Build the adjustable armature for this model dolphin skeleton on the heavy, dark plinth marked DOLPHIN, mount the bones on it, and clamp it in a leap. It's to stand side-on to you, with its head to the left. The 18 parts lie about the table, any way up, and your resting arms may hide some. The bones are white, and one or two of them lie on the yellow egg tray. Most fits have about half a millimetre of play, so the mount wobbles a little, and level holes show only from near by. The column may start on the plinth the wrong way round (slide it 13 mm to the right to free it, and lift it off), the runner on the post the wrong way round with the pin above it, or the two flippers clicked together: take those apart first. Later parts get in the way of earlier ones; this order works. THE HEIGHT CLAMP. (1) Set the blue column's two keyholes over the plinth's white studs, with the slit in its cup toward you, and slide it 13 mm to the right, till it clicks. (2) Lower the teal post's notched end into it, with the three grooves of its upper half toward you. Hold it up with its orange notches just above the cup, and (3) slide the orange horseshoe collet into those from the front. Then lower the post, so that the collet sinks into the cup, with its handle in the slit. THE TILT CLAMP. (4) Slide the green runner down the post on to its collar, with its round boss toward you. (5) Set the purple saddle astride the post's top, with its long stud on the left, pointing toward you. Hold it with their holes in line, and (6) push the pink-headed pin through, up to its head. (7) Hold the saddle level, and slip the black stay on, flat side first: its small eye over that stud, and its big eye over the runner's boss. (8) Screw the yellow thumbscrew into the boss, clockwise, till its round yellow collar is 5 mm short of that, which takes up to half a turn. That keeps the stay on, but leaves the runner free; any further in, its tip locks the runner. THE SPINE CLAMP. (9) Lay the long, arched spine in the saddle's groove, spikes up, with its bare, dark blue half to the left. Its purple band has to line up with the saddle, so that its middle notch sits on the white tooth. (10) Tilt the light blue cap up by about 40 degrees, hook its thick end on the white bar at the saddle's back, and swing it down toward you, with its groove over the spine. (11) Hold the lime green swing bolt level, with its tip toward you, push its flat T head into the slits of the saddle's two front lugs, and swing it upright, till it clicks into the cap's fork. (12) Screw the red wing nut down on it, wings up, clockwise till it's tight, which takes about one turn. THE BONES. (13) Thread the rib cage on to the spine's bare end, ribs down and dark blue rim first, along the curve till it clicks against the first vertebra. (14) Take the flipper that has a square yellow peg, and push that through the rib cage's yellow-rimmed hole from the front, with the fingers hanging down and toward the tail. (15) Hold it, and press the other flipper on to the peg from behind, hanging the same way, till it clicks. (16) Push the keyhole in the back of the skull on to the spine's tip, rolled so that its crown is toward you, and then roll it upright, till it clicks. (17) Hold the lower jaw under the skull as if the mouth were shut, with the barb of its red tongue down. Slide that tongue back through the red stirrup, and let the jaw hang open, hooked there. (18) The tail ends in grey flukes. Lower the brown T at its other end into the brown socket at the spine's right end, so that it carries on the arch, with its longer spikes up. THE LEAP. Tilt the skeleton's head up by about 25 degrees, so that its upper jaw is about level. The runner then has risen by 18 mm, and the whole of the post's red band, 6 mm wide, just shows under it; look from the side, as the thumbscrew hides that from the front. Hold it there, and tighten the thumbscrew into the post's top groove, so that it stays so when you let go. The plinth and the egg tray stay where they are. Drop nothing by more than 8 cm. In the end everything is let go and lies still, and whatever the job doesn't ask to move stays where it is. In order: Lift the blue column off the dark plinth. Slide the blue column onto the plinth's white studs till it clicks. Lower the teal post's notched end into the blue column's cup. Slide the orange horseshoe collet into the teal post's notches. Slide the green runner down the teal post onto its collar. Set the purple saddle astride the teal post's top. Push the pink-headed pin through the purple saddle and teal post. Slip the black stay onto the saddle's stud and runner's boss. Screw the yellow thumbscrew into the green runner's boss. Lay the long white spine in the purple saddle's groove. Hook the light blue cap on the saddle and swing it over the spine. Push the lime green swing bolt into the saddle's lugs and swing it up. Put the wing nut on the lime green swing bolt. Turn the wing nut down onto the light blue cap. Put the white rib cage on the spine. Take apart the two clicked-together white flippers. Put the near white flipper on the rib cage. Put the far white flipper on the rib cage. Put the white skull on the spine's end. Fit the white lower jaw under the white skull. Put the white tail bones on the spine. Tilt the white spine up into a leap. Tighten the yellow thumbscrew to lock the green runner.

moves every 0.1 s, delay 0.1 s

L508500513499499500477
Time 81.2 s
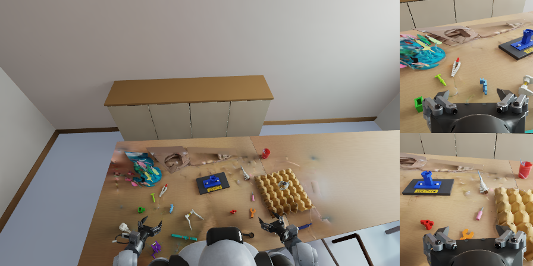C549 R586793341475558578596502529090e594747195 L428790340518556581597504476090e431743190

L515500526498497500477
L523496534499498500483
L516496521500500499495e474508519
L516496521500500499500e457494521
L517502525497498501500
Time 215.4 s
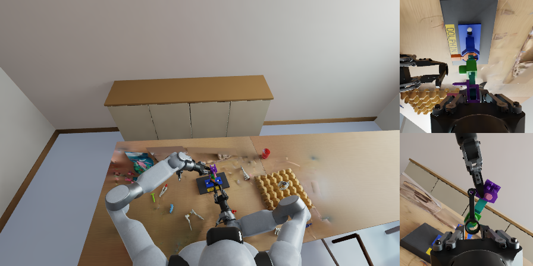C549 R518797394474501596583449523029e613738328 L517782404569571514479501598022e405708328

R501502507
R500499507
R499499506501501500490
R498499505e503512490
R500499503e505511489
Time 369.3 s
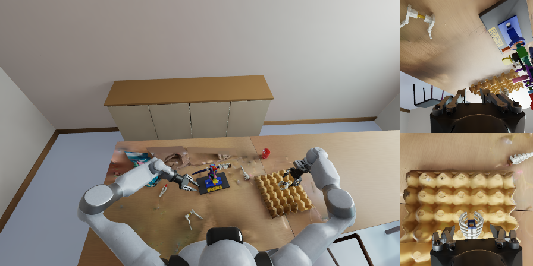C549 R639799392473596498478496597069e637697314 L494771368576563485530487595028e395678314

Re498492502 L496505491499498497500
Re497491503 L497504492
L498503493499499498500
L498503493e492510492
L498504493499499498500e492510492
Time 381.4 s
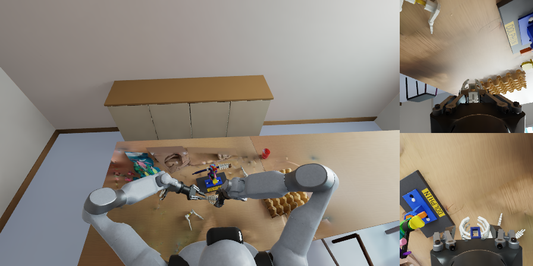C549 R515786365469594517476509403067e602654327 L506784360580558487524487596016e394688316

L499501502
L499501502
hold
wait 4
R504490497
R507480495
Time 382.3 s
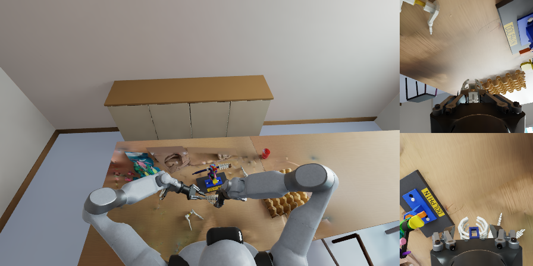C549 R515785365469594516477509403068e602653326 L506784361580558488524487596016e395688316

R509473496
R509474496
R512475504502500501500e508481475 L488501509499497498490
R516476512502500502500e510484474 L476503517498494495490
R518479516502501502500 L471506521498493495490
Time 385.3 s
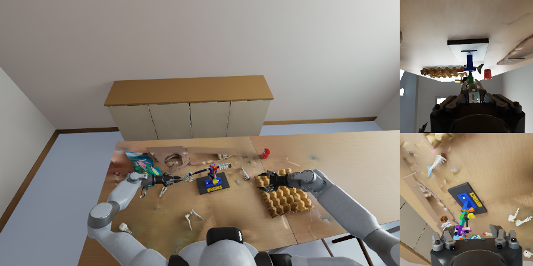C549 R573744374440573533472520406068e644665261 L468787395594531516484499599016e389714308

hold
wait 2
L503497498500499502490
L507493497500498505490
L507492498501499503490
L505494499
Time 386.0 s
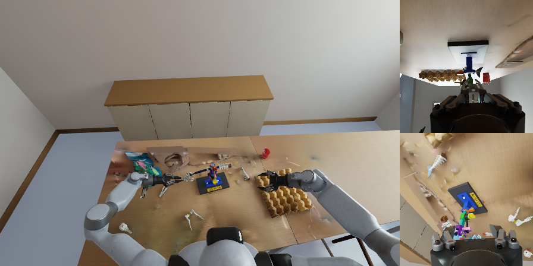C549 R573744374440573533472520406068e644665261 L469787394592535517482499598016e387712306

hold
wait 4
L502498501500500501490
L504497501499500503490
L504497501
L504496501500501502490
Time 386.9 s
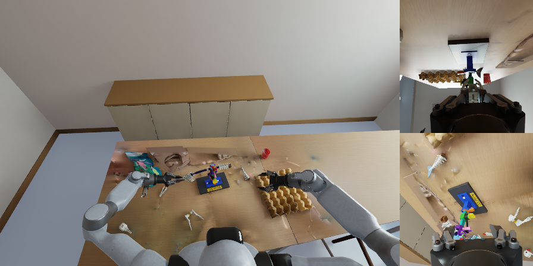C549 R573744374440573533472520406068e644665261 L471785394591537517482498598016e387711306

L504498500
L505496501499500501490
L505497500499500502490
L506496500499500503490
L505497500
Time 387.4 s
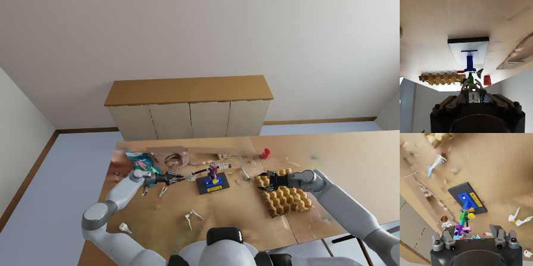C549 R573744374440573533472520406068e644665261 L473784395590541517482499598016e387709306

L502498500
hold
hold
hold
L506497501499500503490
L512493503499500506490
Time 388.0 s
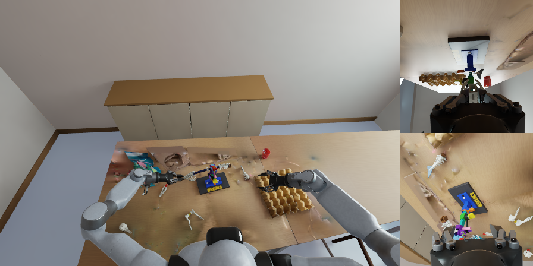C549 R573744374440573533472520406068e644665261 L474784395589543516482499598016e387707306

L517488503499501507490
L518489502499501507490
L520489502499501506490
L519490502499501506490
L516491502499501506490
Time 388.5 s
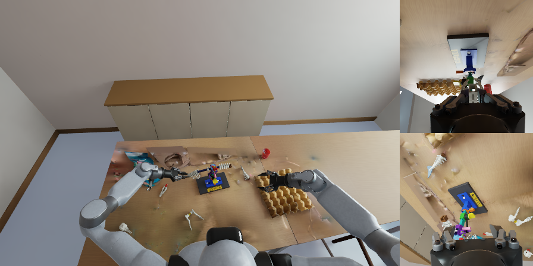C549 R573744374440573533472520406068e644665261 L481779397582555515482500598016e388702308

L515492501499501505490
L512494501499500504490
L508497500
L506498500500501502490
L506498500499500503490
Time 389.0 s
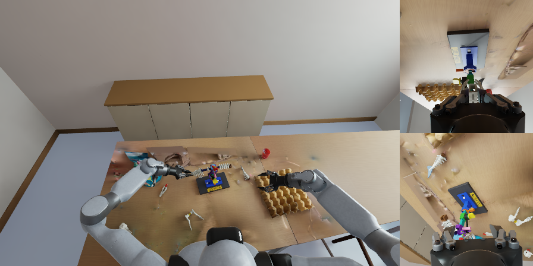C549 R573744374440573533472520406068e644665261 L485777397579560514482500598016e389699310

L508497501
L508497501500501502490
L507498501500501502490
L507497501500500502490
L504498500
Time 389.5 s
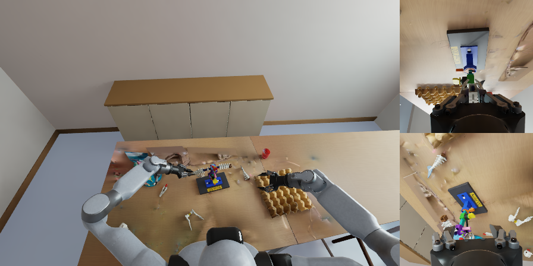C549 R573744374440573533472520406068e644665261 L488776398576563514482500598016e390697312

L503498499
hold
hold
L503499500500501501490
L506498501499501502490
L507498501
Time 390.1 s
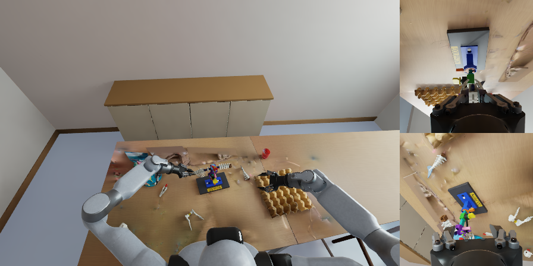C549 R573744374440573533472520406068e644665261 L489776398575565513483500598016e391697313

L506498501500500502490
L505498501
L507497500500501502490
L506497500
L507496499
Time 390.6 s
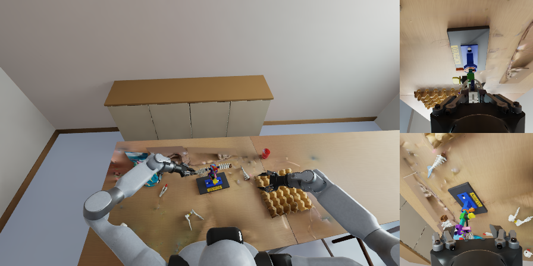C549 R573744374440573533472520406068e644665261 L491775399573567513483500598016e392695314

L506496499500501499490
L506497499
L504497500
L502499500
L500500500
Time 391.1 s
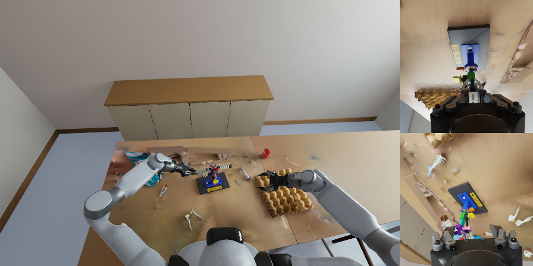C549 R573744374440573533472520406068e644665261 L492775398573568512483500599016e393695315

L498501500500499500490
hold
hold
hold
hold
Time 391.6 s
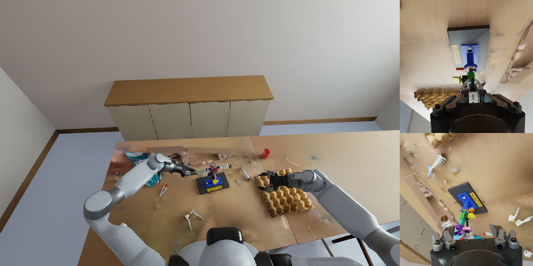C549 R573744374440573533472520406068e644665261 L492775398573567513483500598016e392695315

hold
L502499500501501500490
L504498500
L505497500
L507496499
L506496499
L505497499
L502499500
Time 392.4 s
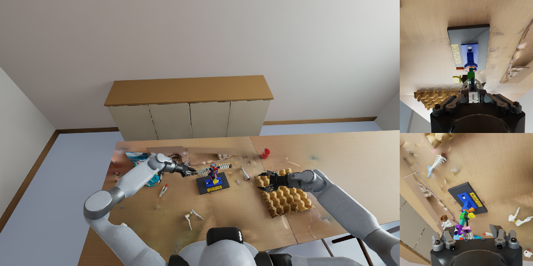C549 R573744374440573533472520406068e644665261 L492774398572568513483500598016e392695315

L499500500501501500490
L498501500
L498501500
hold
hold
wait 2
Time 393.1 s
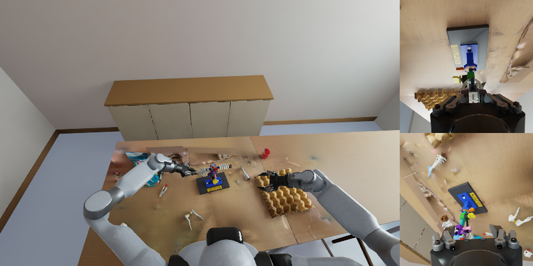C549 R573744374440573533472520406068e644665261 L492775398572568513483499599016e392695315

L500500500500499501514
L500500500500499501510
L501500499500500500508
hold
hold
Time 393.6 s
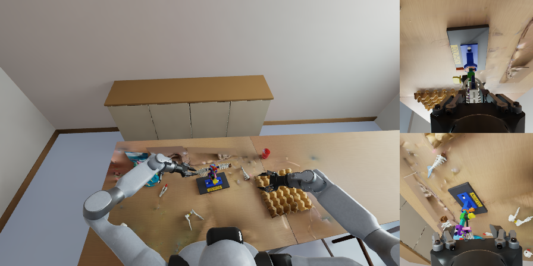C549 R573744374440573533472520406068e644665261 L492775398572568513483499599025e392694314

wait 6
L492492498
L483484496
L479481495500500501514
L481484493499499501514
L487499483496497503510
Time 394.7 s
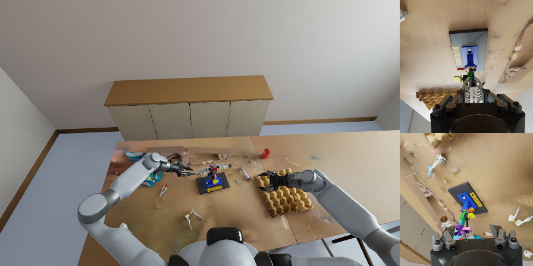C549 R573744374440573533472520406068e644665261 L485770396572569513482499598033e389693310

L490514474493494506500
L495519470493495507500
L496518470493495506500
L496519470492494506500
L496521468492494507500
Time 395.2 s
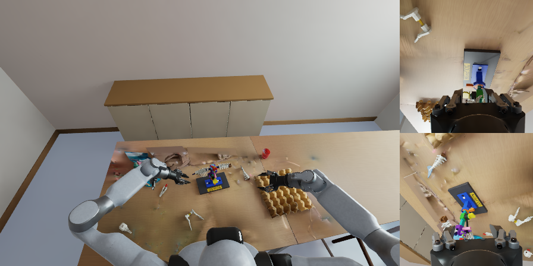C549 R573744374440573533472520406068e644665261 L480777385562577512471509595039e385692303

L499511480496497504500
L499511480495497503500
L495517476493495506500
L495521469492494507500
L499512479495497503500
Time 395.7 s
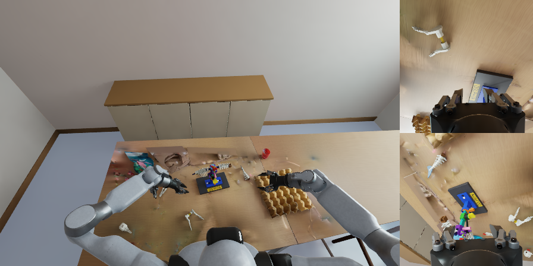C549 R573744374440573533472520406068e644665261 L477787371552585508459517590039e383692299

L498513479495497503500
L495518475493495506500
L495522468492494507500e500494499
L498513480495497504500e502488502
L497513480495497504500
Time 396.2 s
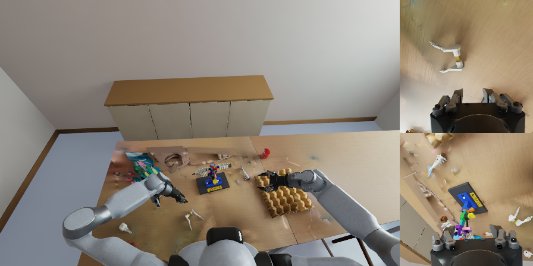C549 R573744374440573534472520406068e644665261 L475794361545589503451522584039e382692297

L496516477494495506500
L496519471493495506500
L498513479495497504500e504488506
L499512487496498503500e507487510
L501513493
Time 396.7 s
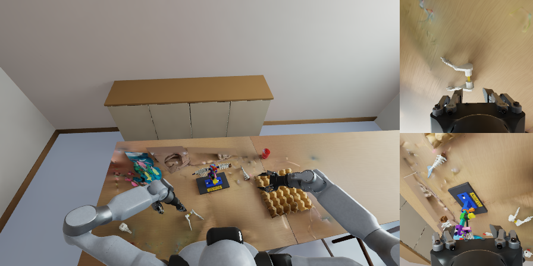C549 R573744374440573534472520406068e644665261 L473801351537593497442525578039e383689299

L502514494499499501500
L502511494498499501500e508490512
L503509494e510485514
L499507498
L499506498500499501500
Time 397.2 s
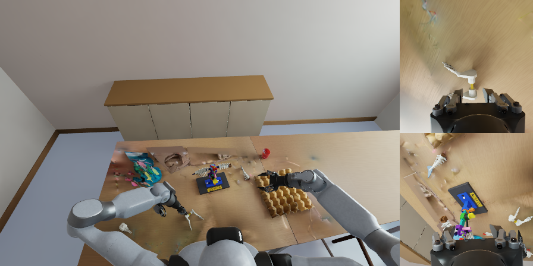C549 R573744374440573534472520406068e644665261 L473807347535593495441526576039e387685304

L501505499499499501500e510487511
L503505497e513483515
L499504499
L498503500
Le508490507
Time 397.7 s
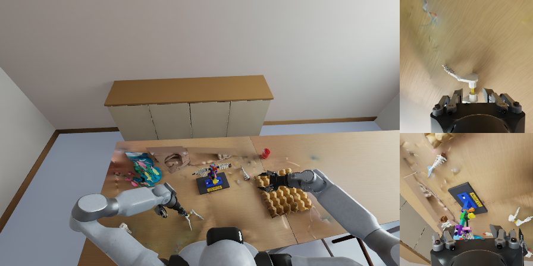C549 R573744374440573534472520406068e644665261 L474810346534594495440526575039e390681308

Le508490507
hold
hold
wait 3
L503508501500500501500
L506515500
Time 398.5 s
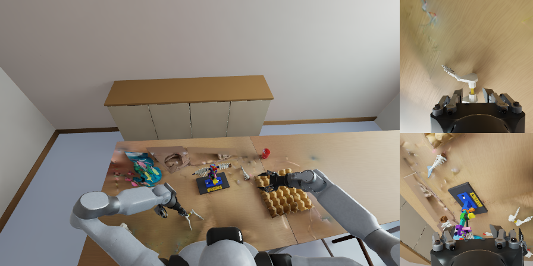C549 R573744374440573534472520406068e644665261 L474810347534594495439526575039e392679310

L505513498e514496517
L504511499e515493516
L501511500500500502500
L501511500
L502507499
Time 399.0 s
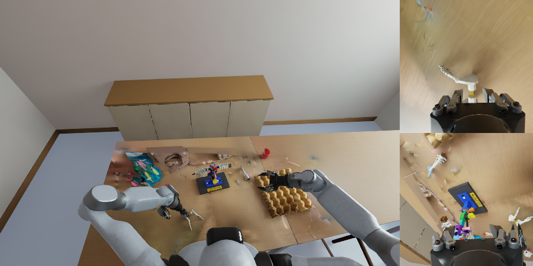C549 R573744374440573534472520406068e644665261 L476816347533594495439525575039e398678316

L502505500
L502506500e509497508
L503507499e510496509
L501506499
L501506500
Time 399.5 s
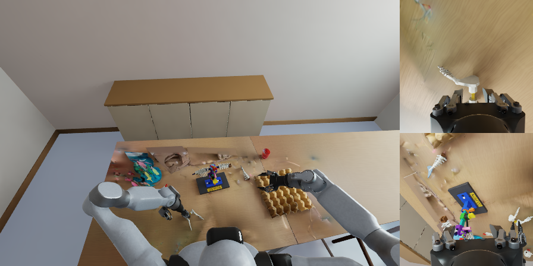C549 R573744374440573534472520406068e644665261 L477819347533594495439525575039e400678320

L501505499
L500503499499500500461
L501501500499500500461
L500501500500500500473
L500500499500500500485
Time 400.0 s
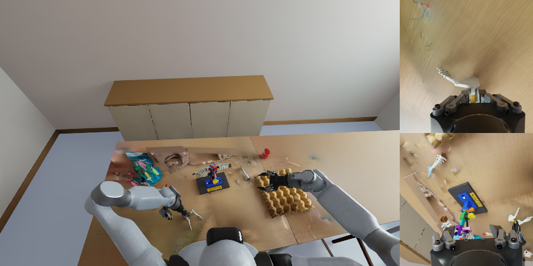C549 R573744374440573534472520406068e644665261 L477820347533594494439526575015e401679321

L500500499500500500485
L500500499500500500485
L500500499
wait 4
R486505496496503503485 L500492500
R472509492492506507485 L500483500
R469510490492505507489 L501481501
R470511490492505507500e502505512 L501482501501501499490
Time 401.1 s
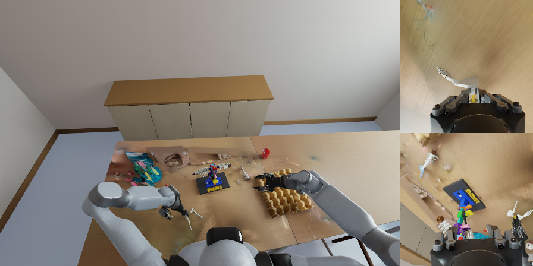C549 R565746372437571532465511407054e645667264 L477816347532594495439525575015e400676318

R467511490490505508500e503507514 L501482501502502499490
R470511489491504507500 L500484501503502500490e501484493
R470510490492505508500 L501486501506504499490e500485492
R467511489491506509500 L501487502509507498490
R470510489491505507500 L501489501508506498490
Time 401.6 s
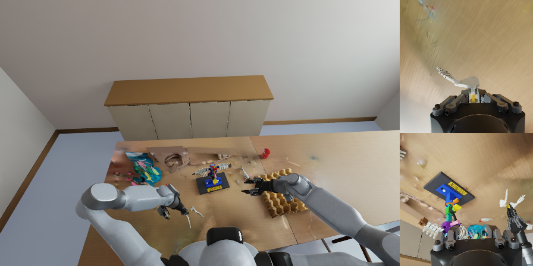C549 R552751369431567529456493411054e647671269 L477809347534594500443521580015e399671314

R470510490491505507500 L502489501508507498490
R467510490491505508500e502511517 L503489502510508497490
R471511489491504507500e500508516 L502490501509507497490
R471510489491505507500 L502490501509507498490
R468511489491506508500 L502488503510508498490
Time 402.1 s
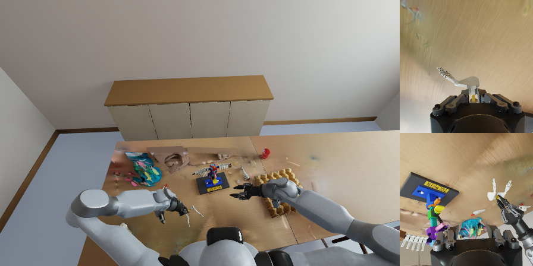C549 R536757365425561526448471420054e647676279 L478804349539592511457507590015e394669306

R470511488492504507500 L502489502509507497490
R471511489491505507500 L502489501509507497490
R468511489490506508500 L502489501510507498490
R471511488491504507500 L502490501509506498490
R471511488491504507500 L502490501509507497490
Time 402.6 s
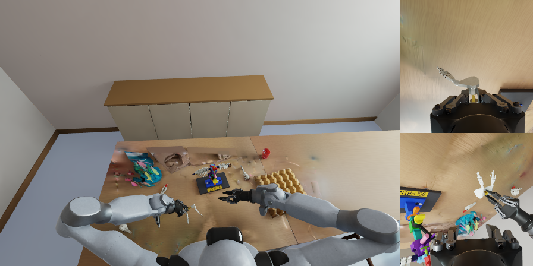C549 R521762361419554525446451431054e643674292 L478799350544587521469493595015e389669299

R468511490491506508500e491509531 L501488503510508497490
R471511489492505507500e492512527 L501490502508507498490
R471511488491505507500 L502490502509507498490
R468511489490506508500 L502488502511508498490e489508480
R471510488491504507500 L501490501509506498490e490508481
